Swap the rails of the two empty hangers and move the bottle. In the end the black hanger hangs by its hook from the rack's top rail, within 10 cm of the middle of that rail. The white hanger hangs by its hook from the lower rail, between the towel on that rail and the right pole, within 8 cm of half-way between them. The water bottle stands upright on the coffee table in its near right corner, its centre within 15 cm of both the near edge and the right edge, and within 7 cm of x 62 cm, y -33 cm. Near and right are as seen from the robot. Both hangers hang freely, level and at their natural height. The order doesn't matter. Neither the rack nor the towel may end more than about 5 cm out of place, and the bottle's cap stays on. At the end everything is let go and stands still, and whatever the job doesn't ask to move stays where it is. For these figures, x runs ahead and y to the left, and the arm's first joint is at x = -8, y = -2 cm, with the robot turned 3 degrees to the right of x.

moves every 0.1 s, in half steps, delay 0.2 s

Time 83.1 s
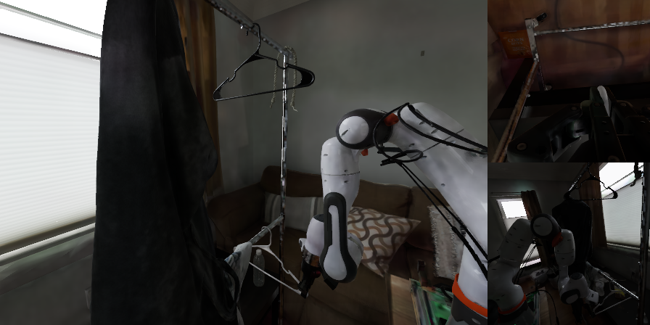C509 R557663418487598512432500426012e586500389

R503500499500500500528
R503500499500500500518
R503500499500498500508
hold
hold
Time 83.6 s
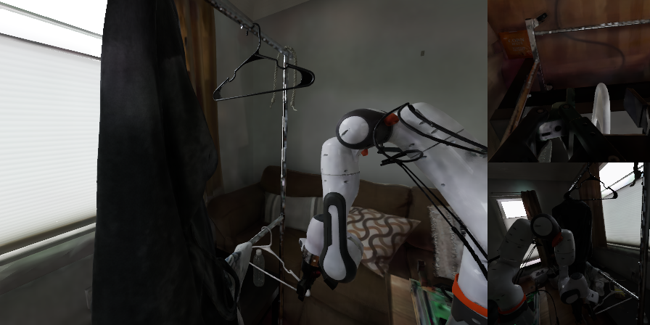C509 R557663418487598512432500427055e586500389

hold
hold
hold
hold
hold
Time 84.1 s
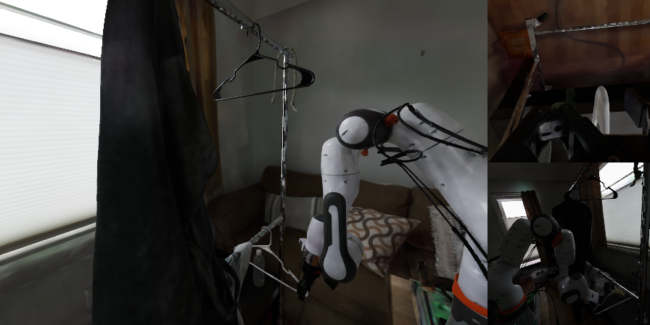C509 R558663419487598512433500426055e586500389

R512478486
R525456476
R543422459
R556392448
R560378444
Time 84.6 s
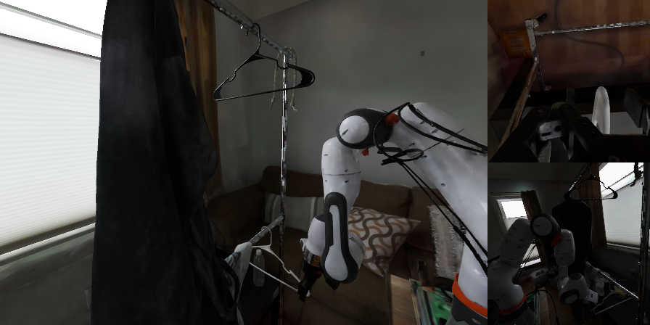C509 R559662417487598512433500426055e587498388

R560374444
R548404455
R535434468
R523462479
R513480487496500495500
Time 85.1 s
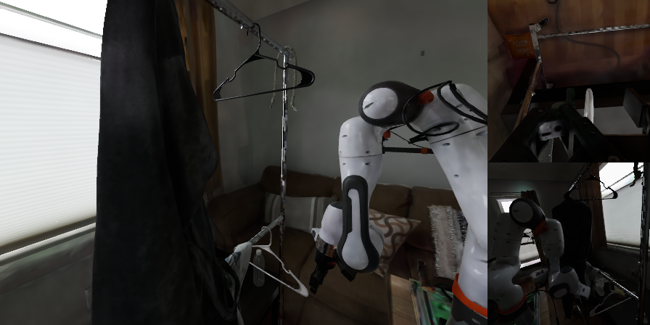C509 R566647410485598513432500426055e596485380

R511488490496500495500
R510490492496500495500
R506490494
R504490498
R503492499
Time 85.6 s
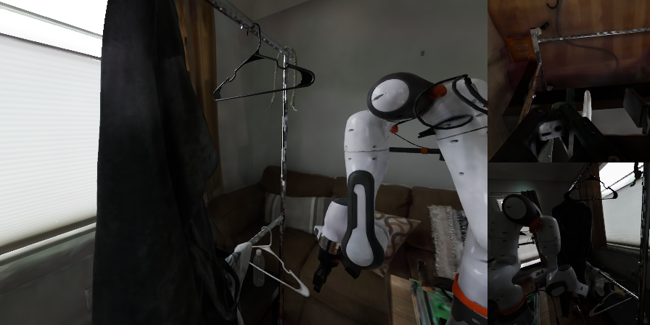C509 R568644408487598512433500426055e599481377

R503496499
hold
hold
R498504499
R497504501
